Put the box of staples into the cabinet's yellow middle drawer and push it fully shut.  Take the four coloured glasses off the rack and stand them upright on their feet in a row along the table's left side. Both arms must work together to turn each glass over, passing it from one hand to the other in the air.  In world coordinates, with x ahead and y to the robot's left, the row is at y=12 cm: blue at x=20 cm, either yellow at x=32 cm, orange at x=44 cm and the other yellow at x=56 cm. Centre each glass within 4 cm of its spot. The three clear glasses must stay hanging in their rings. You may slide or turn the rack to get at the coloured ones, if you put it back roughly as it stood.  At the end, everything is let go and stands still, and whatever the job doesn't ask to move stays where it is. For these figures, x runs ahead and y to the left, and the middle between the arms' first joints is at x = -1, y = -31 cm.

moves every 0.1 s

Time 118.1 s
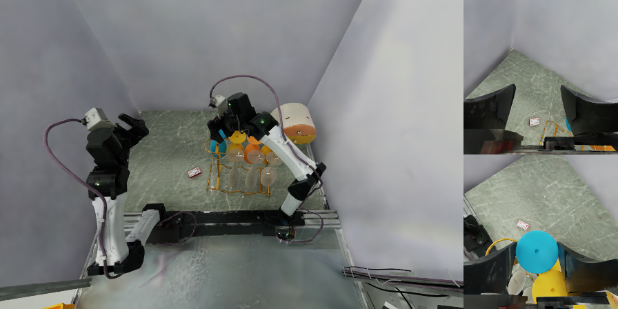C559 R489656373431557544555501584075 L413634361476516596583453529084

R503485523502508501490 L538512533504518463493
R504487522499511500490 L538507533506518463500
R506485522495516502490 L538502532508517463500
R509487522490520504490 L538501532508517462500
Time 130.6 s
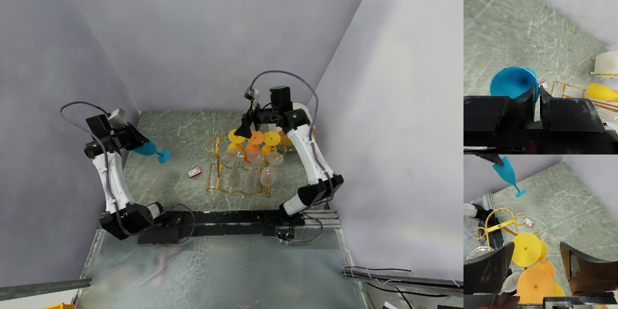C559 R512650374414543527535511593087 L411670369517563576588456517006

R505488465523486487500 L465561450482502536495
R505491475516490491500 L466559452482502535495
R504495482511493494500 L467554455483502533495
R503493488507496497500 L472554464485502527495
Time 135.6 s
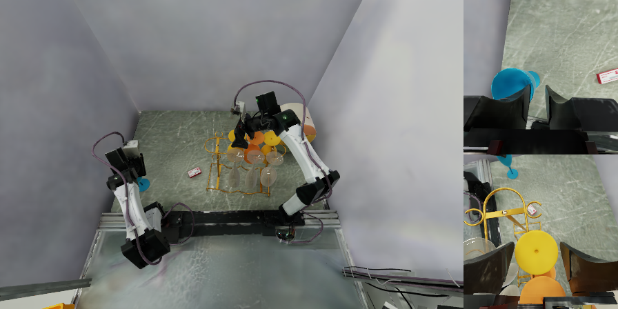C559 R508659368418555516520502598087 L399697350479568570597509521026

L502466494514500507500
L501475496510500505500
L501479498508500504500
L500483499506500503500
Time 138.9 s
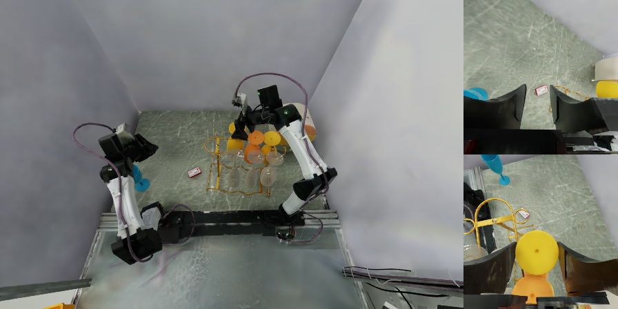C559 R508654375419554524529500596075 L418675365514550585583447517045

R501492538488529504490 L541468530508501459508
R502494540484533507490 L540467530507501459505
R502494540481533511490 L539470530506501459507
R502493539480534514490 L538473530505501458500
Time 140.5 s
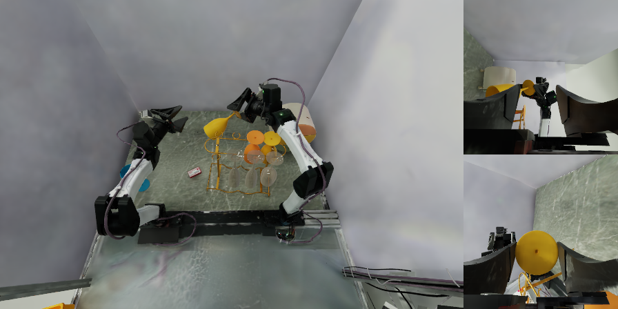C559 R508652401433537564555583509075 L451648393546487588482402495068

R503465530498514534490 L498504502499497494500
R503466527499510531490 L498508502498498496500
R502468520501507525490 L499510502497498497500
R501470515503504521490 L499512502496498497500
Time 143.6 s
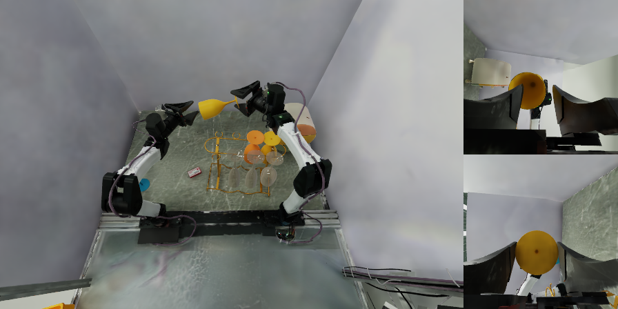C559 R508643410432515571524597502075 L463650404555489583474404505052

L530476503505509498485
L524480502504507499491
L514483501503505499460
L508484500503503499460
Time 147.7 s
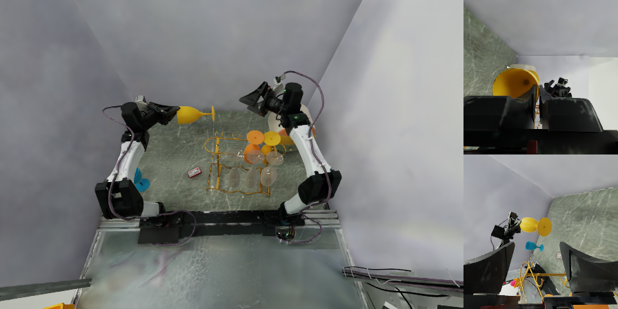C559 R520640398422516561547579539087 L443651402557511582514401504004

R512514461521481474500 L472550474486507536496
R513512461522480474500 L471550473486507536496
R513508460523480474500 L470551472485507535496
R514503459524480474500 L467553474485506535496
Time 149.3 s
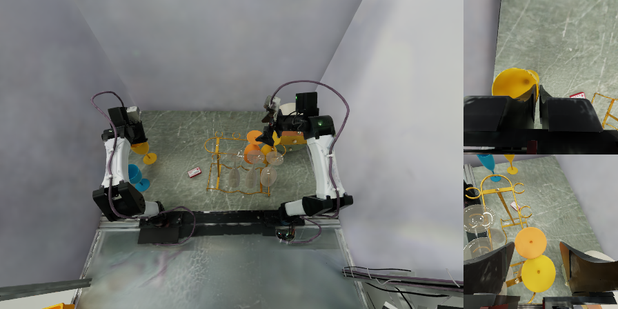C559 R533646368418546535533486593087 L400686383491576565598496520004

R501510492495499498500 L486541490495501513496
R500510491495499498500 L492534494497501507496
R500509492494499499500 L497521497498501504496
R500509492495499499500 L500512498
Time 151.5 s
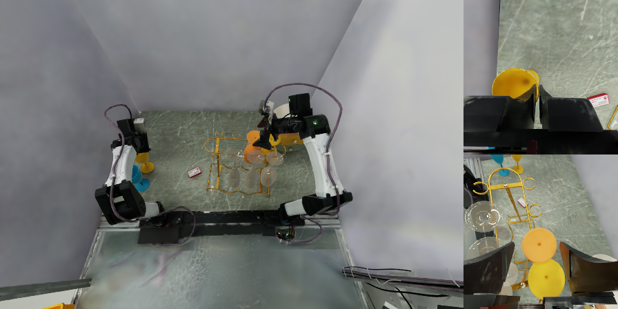C559 R529651364418551527526492596087 L398701380485578561598505518004

R492527510489499498500 L498505506
R495525508490500498500 L498504504
R496522506491500499500 L499504503
R497517505493500499500 L500504502500500500514
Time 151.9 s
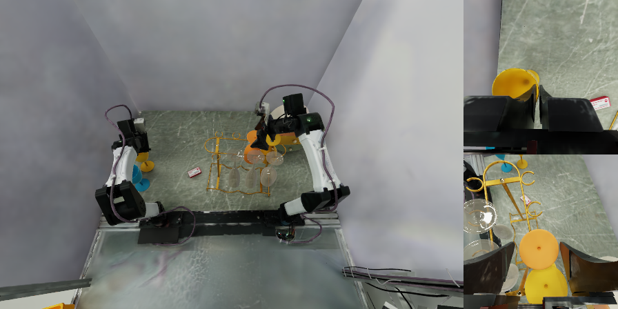C559 R528656365419554522525498597087 L397701381484576563598505518004

R498513505495501500500 L500504501499500500512
R498510505496501500500 L500504501499500499510
R498509505496501500500 L499503501
R498507504497501500500 L499503501
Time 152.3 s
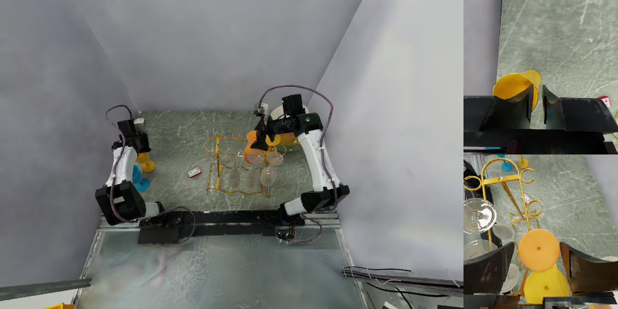C559 R528657366419554522525499597087 L397701381484576563598505518016

R498507504 L500503501
R498507504 L500503501499500500512
R499506504 L500503501499500500512
R500503503 L500502501500500500509
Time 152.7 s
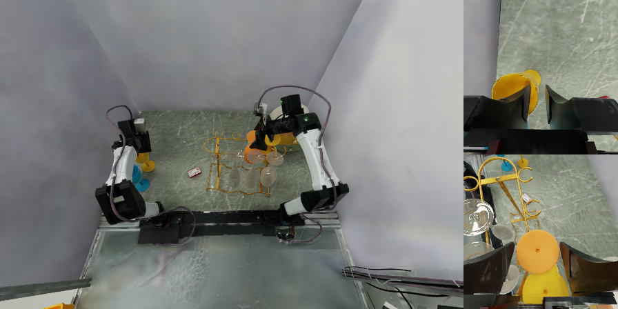C559 R527658366419555521526502597087 L397702381485577562598505518027

hold
hold
hold
L500490498503499501500
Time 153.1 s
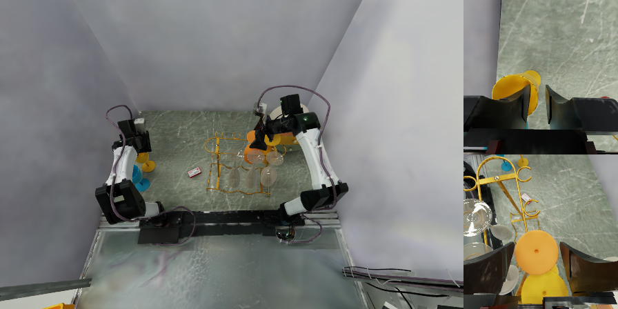C559 R527659367419555521526502597087 L397702381485577562598505518027

L500479496507499502500
L500465494511499503500
L500453492515499504500
L500456492514499504500
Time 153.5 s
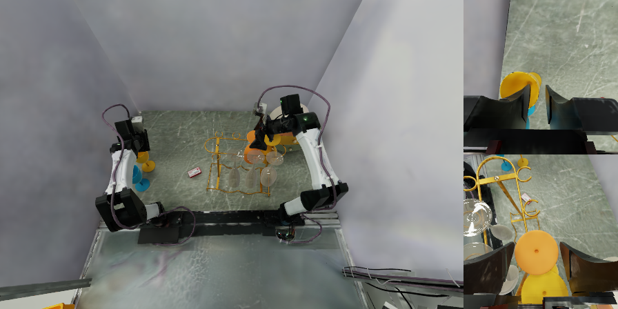C559 R527659367419555521526502597087 L398693380482570570598506519027

L499466494511499503500
L499480497506499501500
L498490499503499500500
L498493500
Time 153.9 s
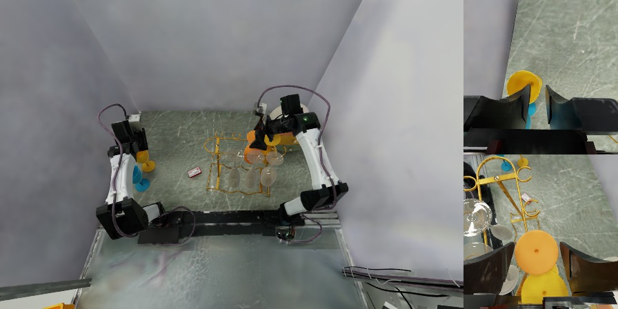C559 R527659367419555521526502597087 L397688379480565573598507520027

L498493500
L499493500
L499493500
L500493500
L500493500
L500493500
L500493500
L500495501
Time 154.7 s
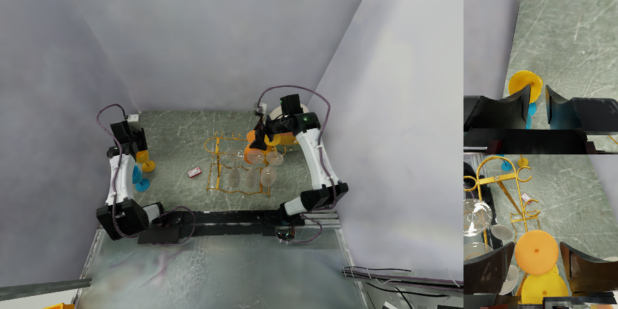C559 R527659367419555521526502597087 L397687379480564574598507520027

L501496501
L501498501
hold
hold
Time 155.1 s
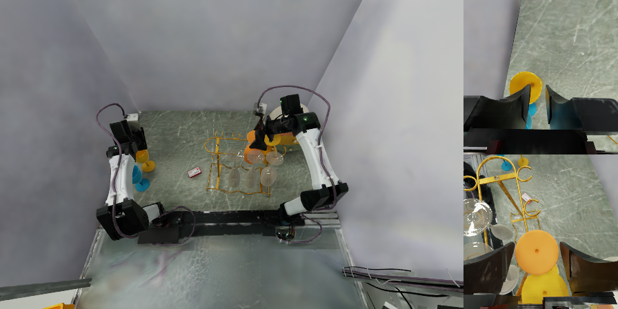C559 R527659367419555521526502597087 L397686379480564575598507520027

hold
hold
R500499500500499500473
R500499500500500500473
R499499500500500500481
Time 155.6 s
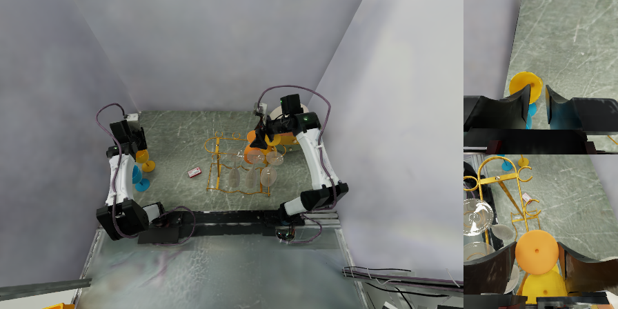C559 R527659366419555521526502597075 L397686379480564575598507520027

R499500501500499500487
R499500501500500500487
R500500501500500500487
R499495503502500501490 L505497501501500496500
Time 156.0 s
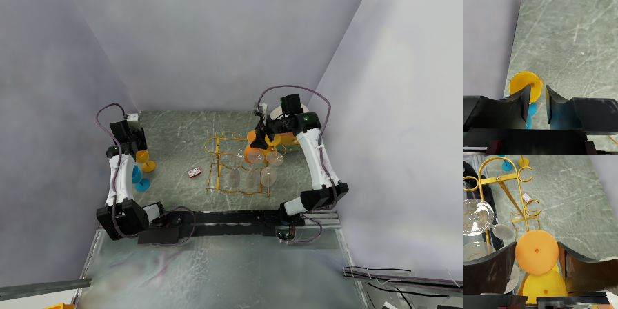C559 R527658366419555521526502597075 L397687379480564574598507520027

R500490505504500501490 L509494502501500492500
R500486509505501502490 L517489504503500485505
R500484512506501502490 L523487506504500479505
R500491516503501501490 L531486507504500471508
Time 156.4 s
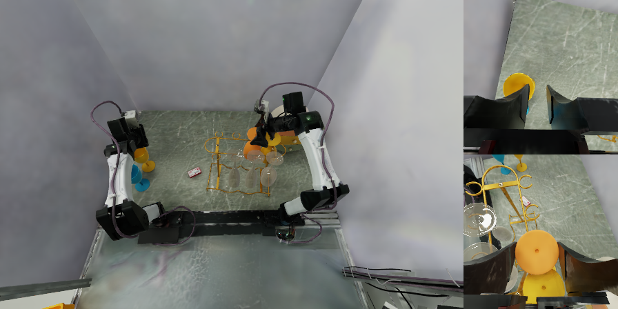C559 R527654367418553524526497596075 L401681380488562578598494520032

R500496521 L536486508504500466505
R500501523500502500490 L539484508505500462508
R501503523 L540482508505500460505
R500502519498505500490 L542481509505501459508
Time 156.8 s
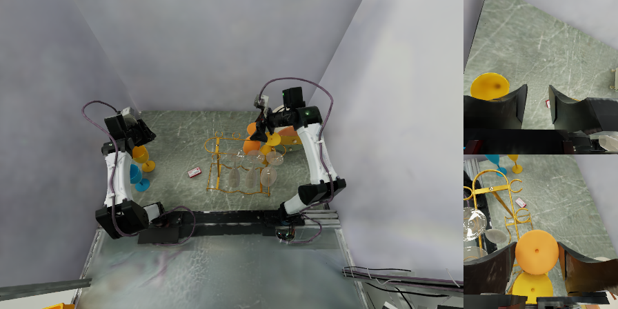C559 R527653373419552525528497596075 L411676382508558581590461519040

R498500519498509500490 L543477510506501459505
R498500521494515501490 L543473513508501459508
R498499526491521502490 L543471514509501460505
R496498530487526505490 L543472513510501460508
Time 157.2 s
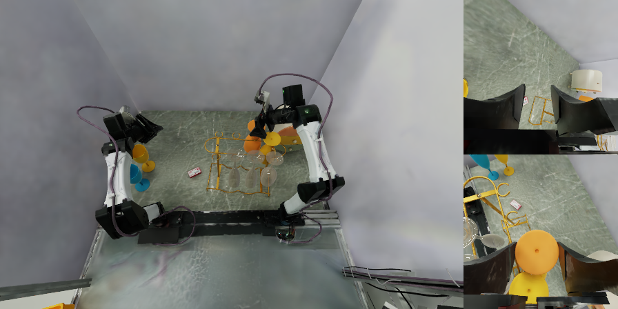C559 R528653377422554531537500593075 L420669385524548585572433518048

R493497533483529508490 L545475511509502460505
R493496534480530512490 L543474511509502459508
R494495535479531515490 L541471512510501460505
R493494532479530519490 L540469512510501460508
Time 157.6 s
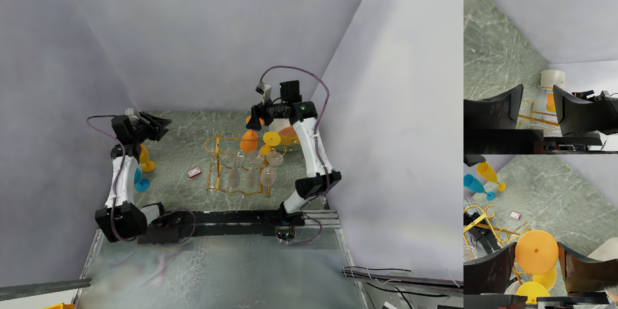C559 R527652384427555541558518579075 L432663388538530587542410512057

R492493531480530521490 L539468511511500460506
R490491530481529523490 L536466511511499461508
R487493530481528525490 L531466510511498462505
R486497530481527526490 L523468510510496467505
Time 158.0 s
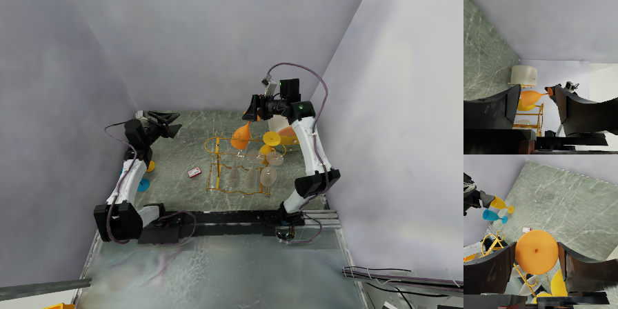C559 R524649391429549551571546554075 L446655391548505587503400504065

R486497530482528527490 L517473510509495471500
R485493530484527529490 L509482510507495478500
R483487529487527530490 L505490509505495483500
R480480527490525532490 L499497507504495489500
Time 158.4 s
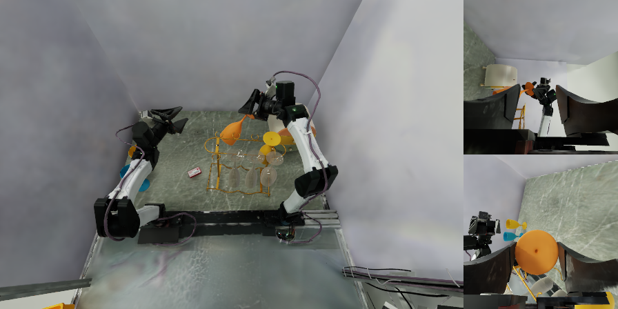C559 R520652398433545559568569524075 L451649393547490588482402498067

R478474525493525534490 L498501505502495494500
R477469524495521535490 L497506503501496497500
R477467524496517536490 L498508503500497499500
R479467523498512534490 L498509502
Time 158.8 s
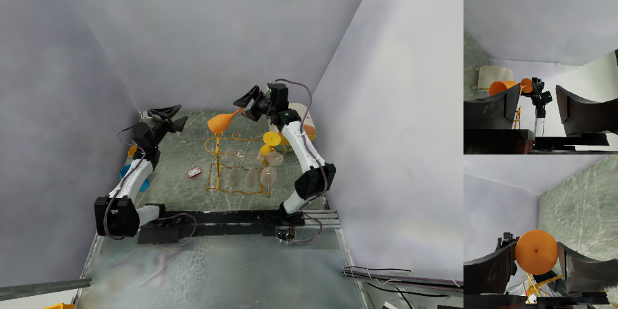C559 R514650403434535566552585506075 L451647393545487588478402497067

R481470521499508531490 L498510502
R484478516500505524490 L499510502
R486484514500503519490 L500507502
R489492511500502513490 L500503501
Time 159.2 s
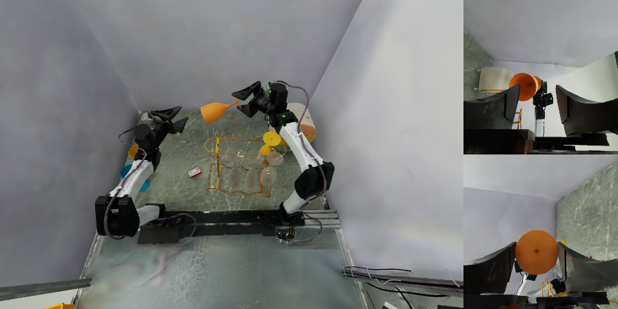C559 R510643407432519570530595502075 L450649393543487589478402497067

R492498509500502508490
R494502506500502505490
R495503505500501504490
R495504505500501503490
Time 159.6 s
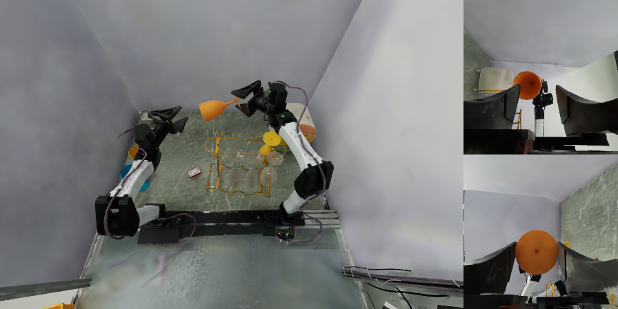C559 R509642408431517571526597502075 L450649394543487589478403496067

R495504505
R496504504
R497503504
R500501503
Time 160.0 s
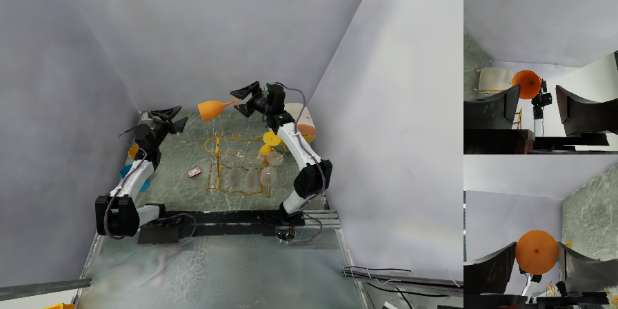C559 R508643408431516570524597501075 L450649394543487589478403496067

R501498502
R501498501
hold
hold
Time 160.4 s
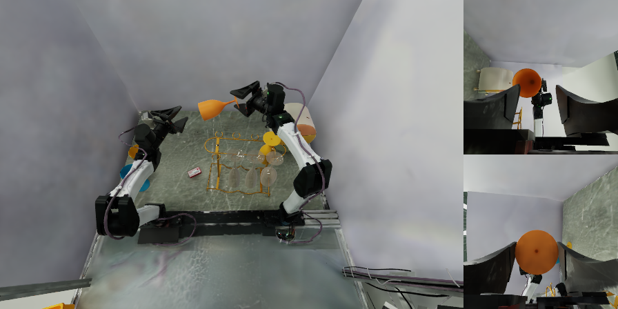C559 R508643409431515571524597502075 L450649394543487589478403496067

hold
L507498505500502499500
L514495510500503498500
L523491517500505498492
L530483520501507497492
L531471518504507497491
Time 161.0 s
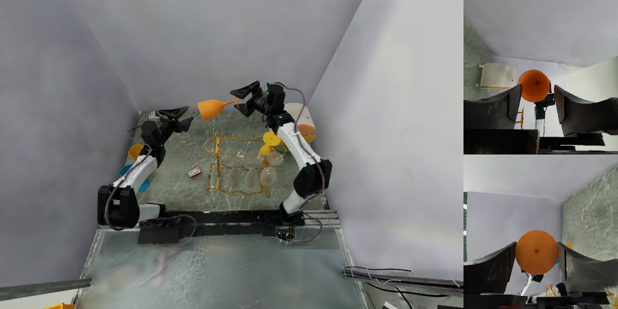C559 R508643409431515571524597502075 L457653398549491587478402502060

L530468513505507496500
L529470510505507496487
L529473509505507497489
L524475508505505497485
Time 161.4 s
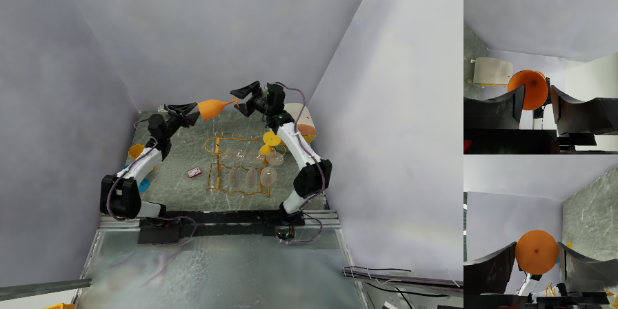C559 R508643409431515571524597502075 L466649402555490583477403503046

L520476506505504497492
L512478503505502497460
L506479502504501497460
R500498499 L503481502504500498470
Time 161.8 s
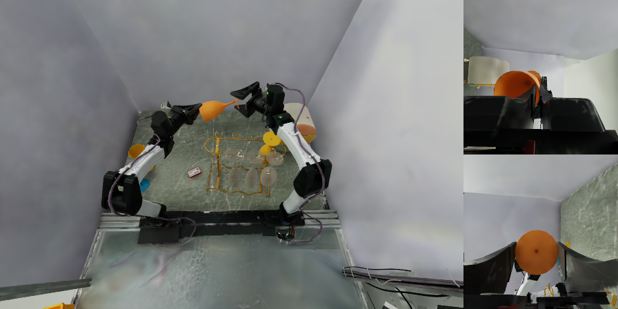C559 R508644409432518571526597501075 L469646403556487582476403501006

R500494499 L504488501502501499495
R500494499 L504488501502501499494
R500494499 L504488501502501499494
R500495499 L504489501
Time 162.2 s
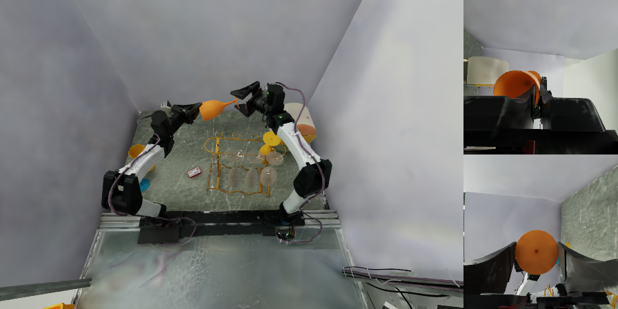C559 R508643410432516572525597502075 L469645403556487582476403501006

R499497498 L504491500
R499499498 L503493499
R498500497 L502495498
R498501497 L502496498
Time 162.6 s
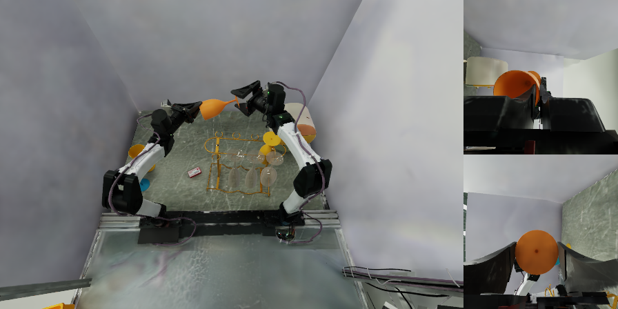C559 R509643410432515572524597503075 L470644404556486582475403501006

R498501497 L502496498
R498501497 L502496498
R498501497 L502496498
R498501497 L502496498
R498501497 L502496498
R498501497 L502496497
R498501497 L501497498
R498501497 L501497498
R498501497 L501497498
R498501497 L501497498
R498501498499499500514 L501497498
R498501498499499500514 L501497498
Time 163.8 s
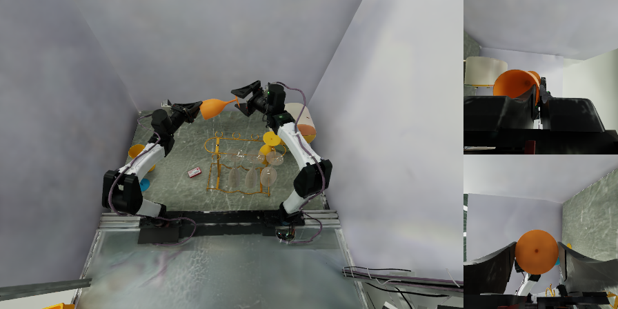C559 R508643409432516571523597501081 L471644403557486581475403501005

R498501498500499500512 L501497498
R504498503503501498500 L494501502
R510496508505503498500 L490505505499497500495
R510496508505503498500 L491505505499497500495
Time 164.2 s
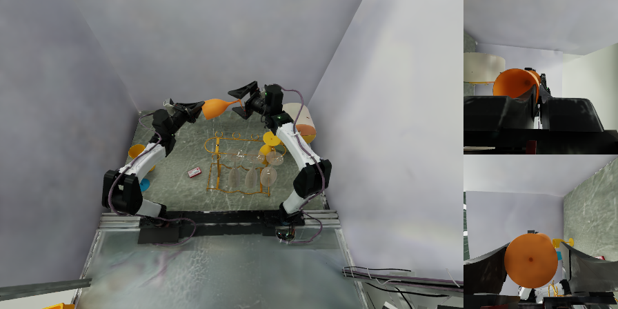C559 R506644407429518569522597498087 L473642402559484579475403499005

R508496507505503498500 L492505504498497500495
R519493509505503498500 L482508503498497500495
R529491510505503497500 L472511500498497500496
R533492499508499492500 L459519498497498506495
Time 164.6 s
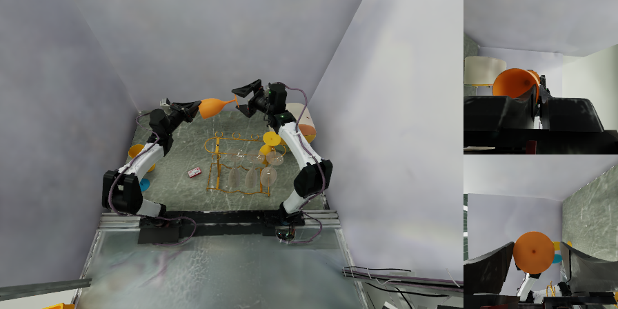C559 R512642410432516572524597501087 L467643404557485581476403499005

R531495486510495486500 L454525494496500511495
R524500468512489478500 L458528493495503521495
R521501459514485473500 L464536494492505529495
R520504455516484469500 L470544497488506535495
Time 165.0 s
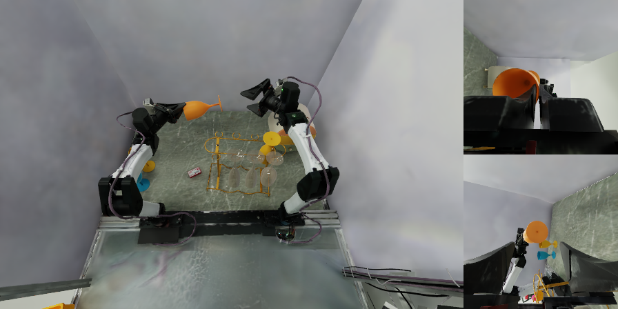C559 R521640404432520570541590514087 L450647404555495584492400499005

R521509456516483468500 L471542499488506538495
R523515457515484467500 L470545499487506539495
R523518458514484466500 L467555500484506540495
R523519459513484465500 L465562500482506540495
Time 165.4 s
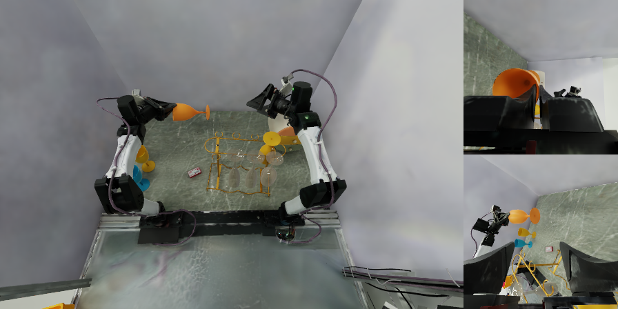C559 R529640393431529566562570535087 L438651407552518584528404503005

R523518459513483465500 L463563497481505540495
R523518458513483465500 L463560495482505539495
R524520458513483466500 L461557493482504540495
R525521457513484466500 L458554493483504540495
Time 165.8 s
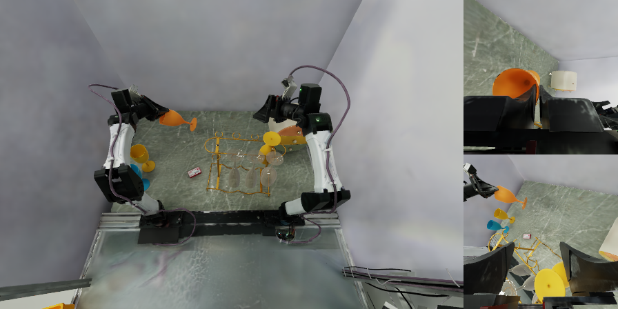C559 R536641384433538563574544552087 L428661410543541580557419511005

R527519458513484466500 L456553493483503540495
R527518460513485467500 L456552493484503540495
R528517463512486468500 L456550492484503540495
R525518468509489471500 L455547493484503541495
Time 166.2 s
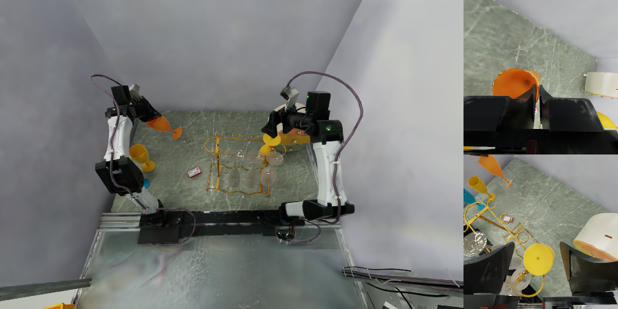C559 R544642371438548562573507568087 L414673412522563574585450517005

R523518472507490474500 L454544494485502541495
R516521481502493481500 L454541495486502540495
R512525488497495487500 L455539495486502539495
R507524495494498492500 L464542495488502532495
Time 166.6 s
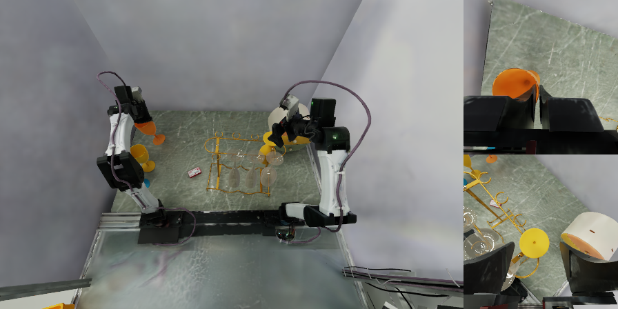C559 R549643365442553562568489573087 L401682412497573568597484521005

R504524499492499495500 L473546495489502526495
R502522500492500497500 L485545495491502517495
R501519501492500498500 L493541495492502511495
R500519501492500499500 L499527497495502507495
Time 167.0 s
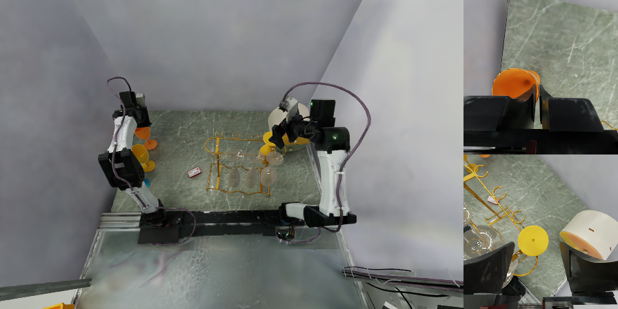C559 R550645365443554562567487573087 L395692412486575564598501521005

R500518501492500499500 L502519498496502505495
R500516501493500499500 L504515496496502503495
R500512501495500500500 L505515495495502502495
R500507501 L506516493494502501495
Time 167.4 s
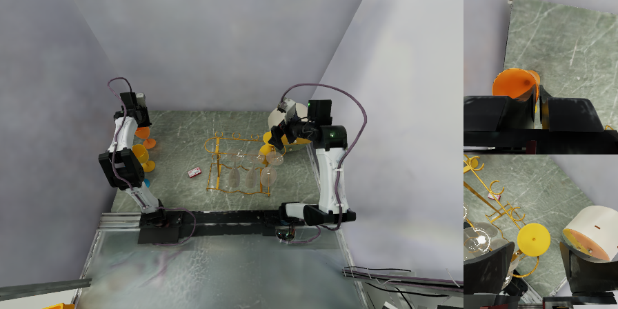C559 R550649365444559558567491574087 L394692413484574566598503521005

R500502500 L506517492494502501495
L506515492494502501495
R499497500 L504511494495501501495
R499497500 L501505496
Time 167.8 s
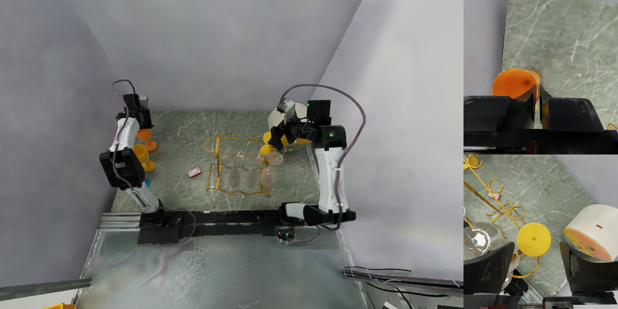C559 R550649365444559558567492574087 L396695412484576564598505519005

R499497500 L500504497
R499497500 L500503497
R499497500 L500502497
R499497500 L500501498
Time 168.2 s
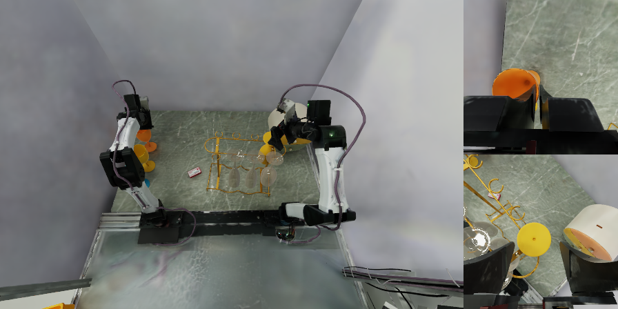C559 R550649365444559558567492574087 L396696411484577562598505519005

R499497500
R499498500
R499498500 L500498501
R499498500 L500498501
R499498500 L500498501
R499498500 L500498501
R499498500 L500498501
R499498500 L500498501
R500498500 L500498501
R495503502498498500500 L500503501
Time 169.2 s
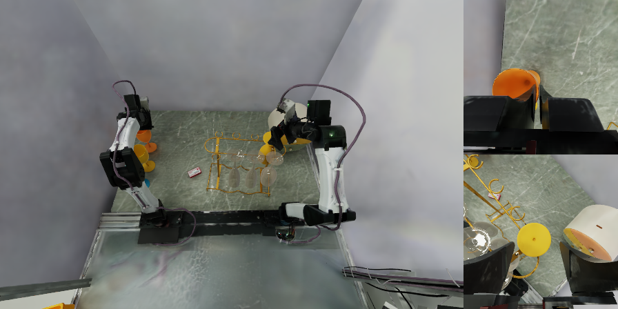C559 R550649365444559558567492574087 L396696411484577561598505519005

R490508504496496499500 L500508501
R488514505493496499500 L500513501
R487520506491496499500 L500517501
R490523505490497499500 L500516502
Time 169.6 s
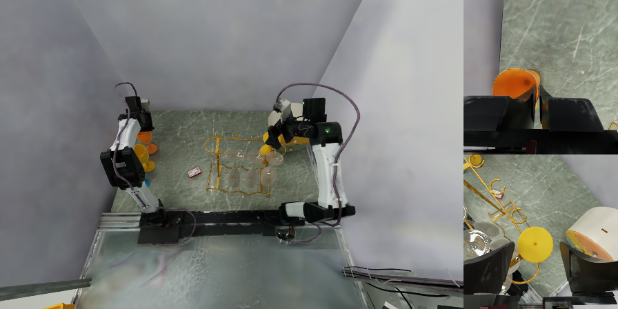C559 R548651366442561554565494576087 L396699410484578560598505519005

R493524503490498499500 L499511503
R495524502490499499500 L499506504
R495524501490499498500 L499505504
R496519500492499499500 L499504503502500500514
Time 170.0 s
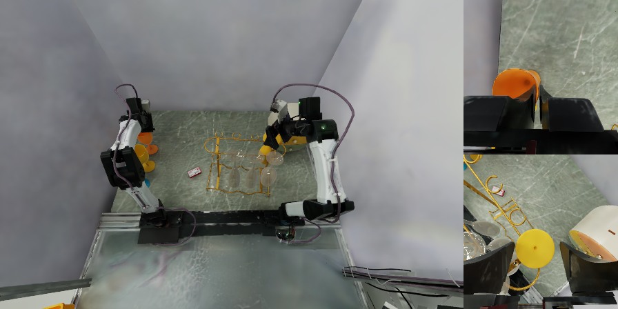C559 R546655367442564550563498577087 L396701411484578561598505519005

R497516499493499499500 L499504502502500500511
R498514498494500499500 L500504502501500500510
R498512498495500499500 L500504501
R498512498495500499500 L500503500
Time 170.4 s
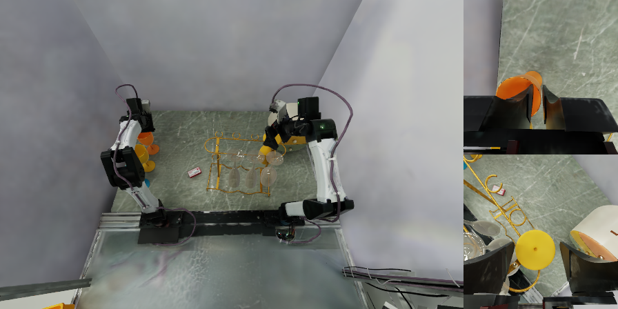C559 R546656367442565549563498578087 L396701411484577562598505519016

R499512498495500499500 L500503500
R499510499495500499500 L500502500500500499512
R500507499496500499500 L500500500500500499512
R500505499 L500499500500500500509
